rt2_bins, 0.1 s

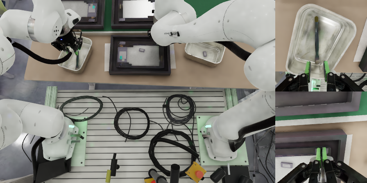R 425 -104 39, 0 0 -100, -2 -100 0, 1. L 336 318 90, -11 0 -99, 4 -100 0, 27. Camera -144 10 973, 31 0 -95, 0 -100 0

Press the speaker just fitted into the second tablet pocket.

0 128 128 128 128 128 128 255 128 128 128 128 128 128 171
